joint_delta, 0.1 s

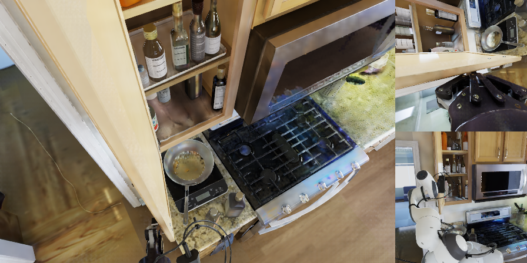R joints -37 -69 45 -120 30 126 -75, 419 284 704, 86 -15 -49, -49 5 -87, 0. Camera 259 224 1419, 47 -15 -87, -29 -96 1

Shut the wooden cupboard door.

R535504455439506528456501
